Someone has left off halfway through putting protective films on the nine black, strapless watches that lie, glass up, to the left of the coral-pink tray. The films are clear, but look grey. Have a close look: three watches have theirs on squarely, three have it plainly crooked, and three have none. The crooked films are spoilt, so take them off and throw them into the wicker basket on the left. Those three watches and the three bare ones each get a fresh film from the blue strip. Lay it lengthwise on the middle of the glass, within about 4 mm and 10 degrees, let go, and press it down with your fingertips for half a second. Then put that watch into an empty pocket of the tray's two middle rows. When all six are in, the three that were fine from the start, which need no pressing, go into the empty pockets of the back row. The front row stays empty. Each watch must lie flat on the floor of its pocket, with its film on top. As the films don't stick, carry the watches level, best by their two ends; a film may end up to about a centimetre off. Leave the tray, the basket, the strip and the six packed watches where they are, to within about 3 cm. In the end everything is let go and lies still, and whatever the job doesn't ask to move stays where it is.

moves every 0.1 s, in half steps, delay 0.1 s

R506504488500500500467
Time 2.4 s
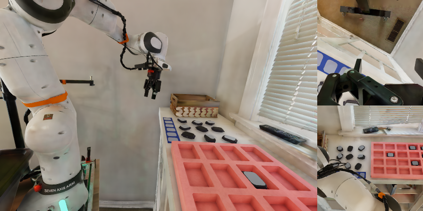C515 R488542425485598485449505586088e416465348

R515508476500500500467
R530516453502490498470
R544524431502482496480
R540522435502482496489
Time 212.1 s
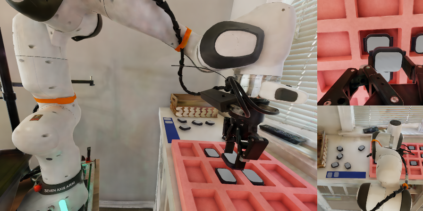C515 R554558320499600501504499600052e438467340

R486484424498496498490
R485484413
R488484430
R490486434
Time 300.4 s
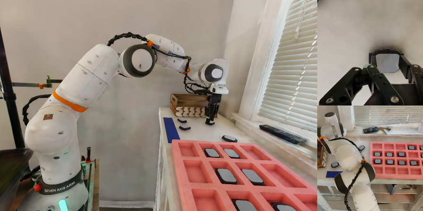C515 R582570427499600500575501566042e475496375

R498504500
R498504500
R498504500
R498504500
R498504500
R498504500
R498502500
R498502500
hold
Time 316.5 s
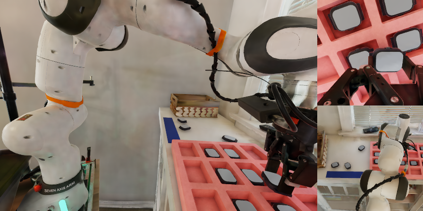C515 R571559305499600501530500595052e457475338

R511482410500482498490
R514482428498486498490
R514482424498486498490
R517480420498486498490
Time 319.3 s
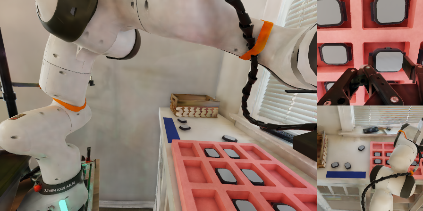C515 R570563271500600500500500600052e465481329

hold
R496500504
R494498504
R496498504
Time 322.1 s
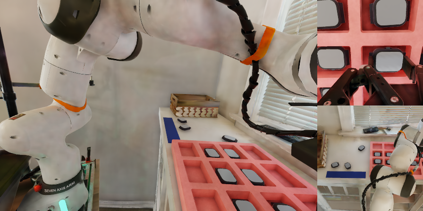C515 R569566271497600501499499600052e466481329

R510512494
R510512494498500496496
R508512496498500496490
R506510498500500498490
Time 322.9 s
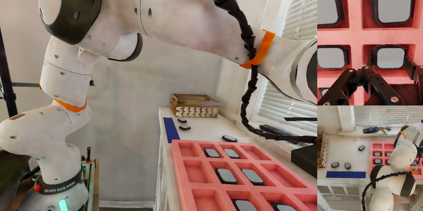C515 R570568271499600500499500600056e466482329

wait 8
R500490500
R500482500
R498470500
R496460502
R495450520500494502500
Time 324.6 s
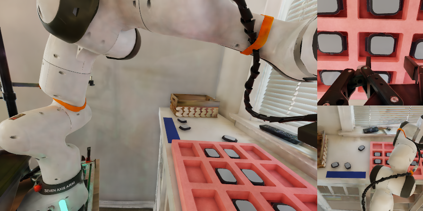C515 R574558277502600501494499600067e465480330

R493490598498484506500
R485498596496484506500
R481500595496484506500
R476500567496490506500
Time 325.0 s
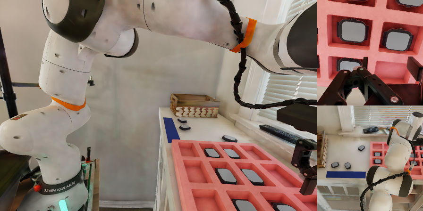C515 R578557292502600503484498599068e464479334

R480500567494490506500
R482500569494490504500
R485500584494488504500
R484500566494492504500
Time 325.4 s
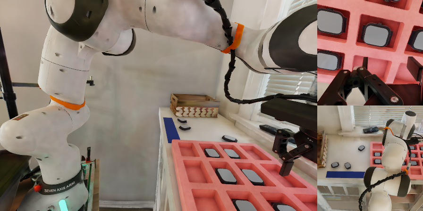C515 R579557303501600503477497597068e463478336

R484500568492492504500
R486500570492492504500
R487500580492490502500
R486500562492494502500
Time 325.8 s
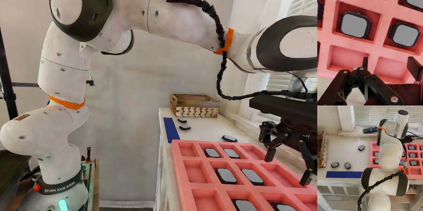C515 R580557315500600503470497595068e462477339

R486500564492494502500
R490502568492494502500
R492502578492490502500
R490502560492494502500
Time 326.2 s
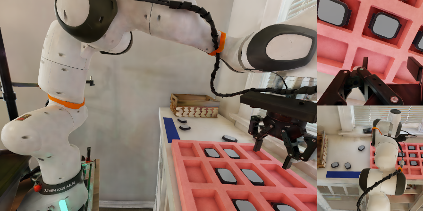C515 R581557327500600503464497593068e462477341

R492502562492494502500
R494500564492492500500
R496500574492490500500
R496500556492494500500
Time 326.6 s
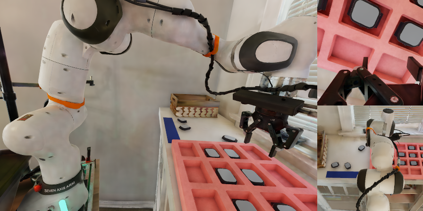C515 R582557339500600504458496591068e462477344

R498500560492494500500
R502498562492492500500
R506498574490490500500
R506498554490494500500
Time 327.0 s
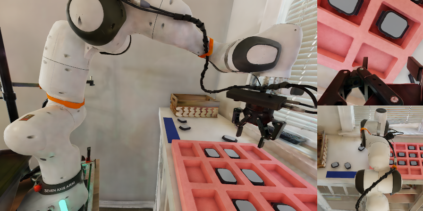C515 R582557348500600504453496588068e462477346

R510502558490494500500
R512504562490492500500
R516506573490490502500
R514506556490494502500
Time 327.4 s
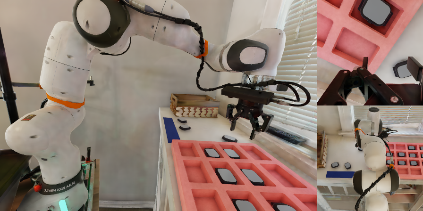C515 R584556361501600504446497584068e463478349

R514510558490494502500
R512514560492494502500
R512516570492492502500
R510514552490494502500
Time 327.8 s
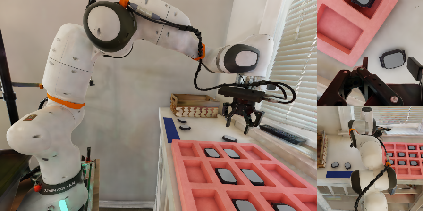C515 R585557373501600504441497581068e465480351

R509530538490492502500
R507542524490492502500
R507548516490490502500
R510540508490492500500
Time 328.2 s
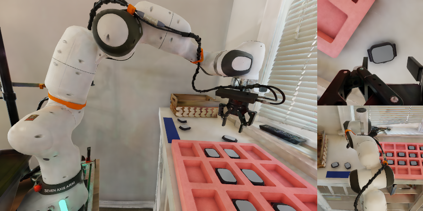C515 R586562379499600504438497578068e468482354

R508536500492490500500
R506532496492488498500
R504530492492486498500
R502528492492488498500
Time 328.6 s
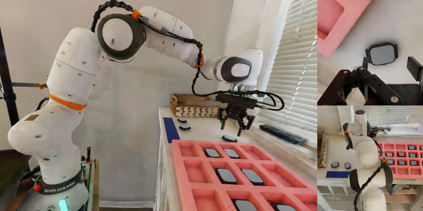C515 R587566381499600503434497575068e470483354

R500528492492486498500
R498530492492484498500
R496528492492482498500
R494524490492484500500
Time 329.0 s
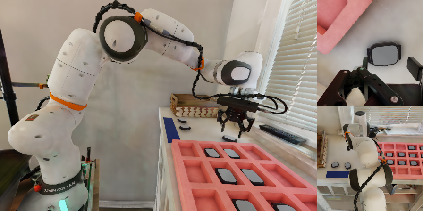C515 R588569381500600503429497570068e470484354

R494522490492486500500
R494516488494490500500
R496514488494494498500
R496512488494498498500
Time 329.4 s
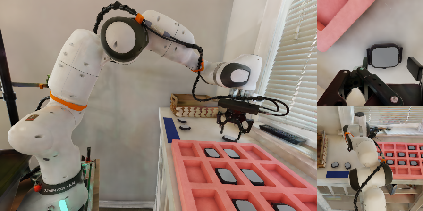C515 R587570381499600503425497566068e471484355

R494510490494498498500
R494510490494498500500
R494510490494498500500
R494508492494498500500
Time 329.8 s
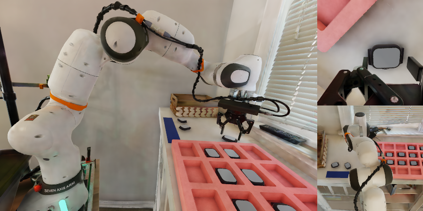C515 R587571380499600502425498566068e471484354

R496504494
R496500496
R496498498
R498496498
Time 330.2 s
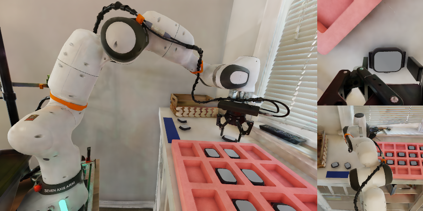C515 R587572380499600500424500565068e471484355

R496496500
R496496500
R496496500
R498498500
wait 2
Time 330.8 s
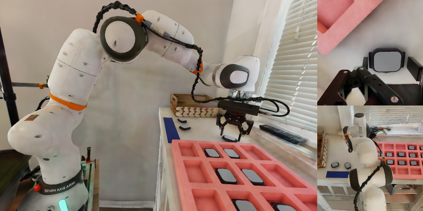C515 R587571380500600500424500565068e470484354

hold
R500502500500500500500
R500504498500496500500
R500504498
hold
R500500498500496498488
R502498498500496498488
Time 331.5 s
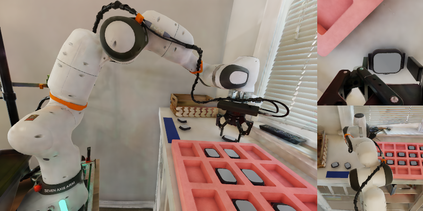C515 R587572379499600500424500565065e470484354

R500502500500496500491
R500508500
R500510500
R502508500
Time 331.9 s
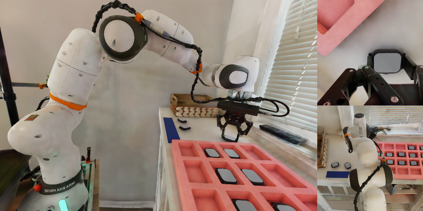C515 R587572379500600500423500564055e470484354

R502508500500498500460
R502508500500498500460
R500510500500500500460
R500512500500500500460
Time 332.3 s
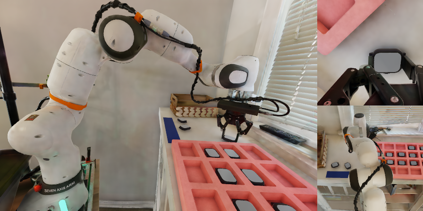C515 R587571379500600500423500564052e470484354

R500512500500500500460
R500512500
R502512500
R502512500
R502512500
R502510500
R502510500
R502510500
R502510500
R502510500
R502510500
R502510500
R502510500
R500498500
R500484500
R500454500
R500424500
R503402482500512502490
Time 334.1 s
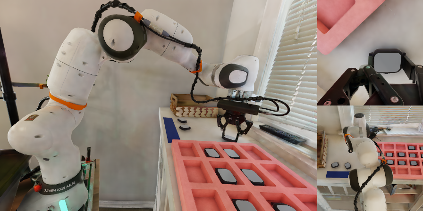C515 R587570379501600500423501564052e469483354

R501392464500522502490
R504416436500534504490
R505446418500540504490
R505470416500540504490
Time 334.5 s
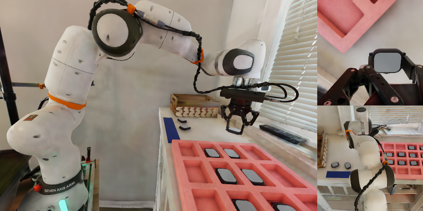C515 R587557371502600499431502572052e467481352

R505484414502542504490
R503486416502544504490
R500486424504542504490
R498490432504542504490
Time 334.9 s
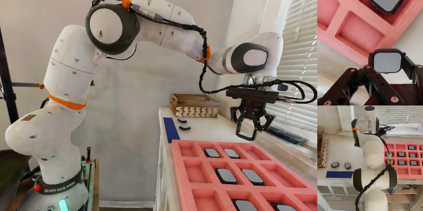C515 R589557356502600498446503584052e467481349

R498492444506540504490
R497494456506538504490
R497494474506530504490
R496502486506532504490
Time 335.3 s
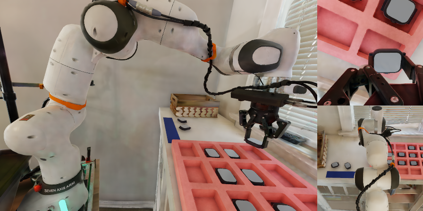C515 R589557346501600498461503592052e468481347

R498508494506534504490
R498512496506534502490
R502510498506530502490
R504510502506534500490
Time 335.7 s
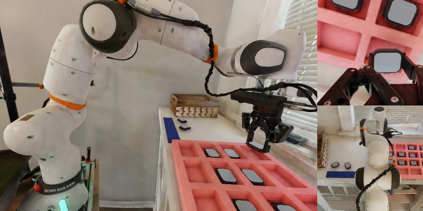C515 R588559343500600498473502596052e468481346

R508510506504540500490
R510510508504540498490
R510510510504536498490
R510508512504532498490
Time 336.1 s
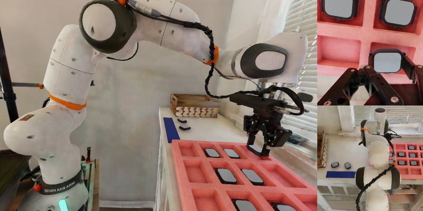C515 R588562342499600498490502599052e468481346

R510502512504522500490
R510498514504514500490
R510494514504510498490
R510494514504508498490
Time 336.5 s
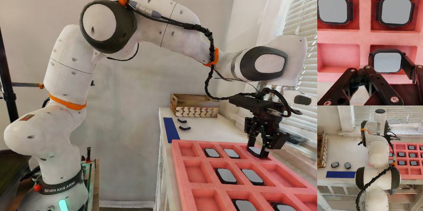C515 R588563342499600498496502600052e468481346

R510492514504508498490
R508494510
R508494506
R508494502
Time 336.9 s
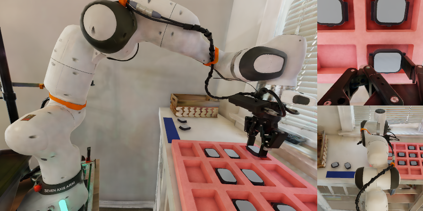C515 R588563344500600500500500600052e468481347

R508496500
R506498500
hold
hold
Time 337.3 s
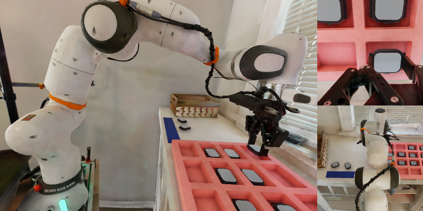C515 R589562344501600500500500600052e468482347

hold
hold
R496500500
R494498500
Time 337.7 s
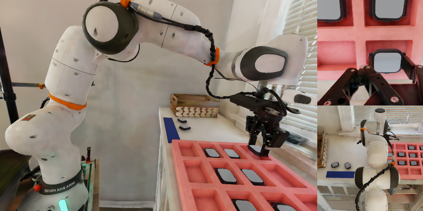C515 R590562344501600500500500600052e469482347

R494498500
R496498500
R496498500
hold
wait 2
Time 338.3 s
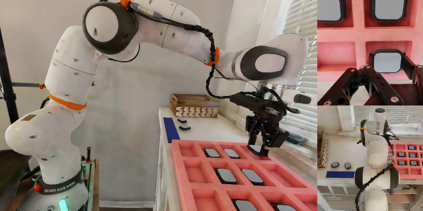C515 R589562344500600500500500600052e469482347

R496504502
R494506506
R494512506
R494518506
R494524506
R494528504
R496528504
R498526504
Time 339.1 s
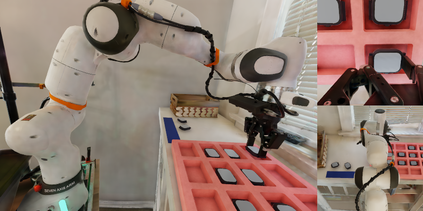C515 R588564344498600500500500600052e469482347

R502522504
R502518504
R504514504
R504512504
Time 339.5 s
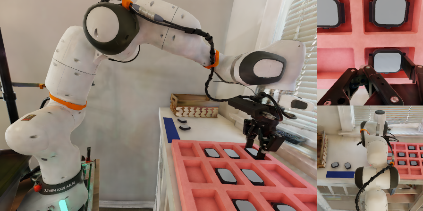C515 R588566344498600500500500600052e469482347

R504510504500498496514
R504510504
R502510504
R500506504500500498496
